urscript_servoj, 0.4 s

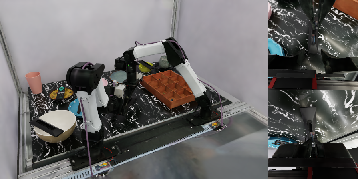R joints 39 130 110 -73 -7 89, 292 7 62, -11 5 -99, -76 -65 5, 9. L joints -38 86 15 42 11 5, 244 81 25, 56 -68 -47, -76 -64 1, 62. Camera -633 421 705, 78 -37 -51, -44 -90 0
servoj([0.6885, 2.2604, 1.9122, -1.2811, -0.1186, 1.5461]) # right
rq_move(227) # right
servoj([-0.6593, 1.4972, 0.2533, 0.7370, 0.1912, 0.0950]) # left
rq_move(68) # left

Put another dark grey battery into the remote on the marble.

servoj([0.6920, 2.2463, 1.8564, -1.1823, -0.0977, 1.5667]) # right
rq_move(255) # right
rq_move(67) # left
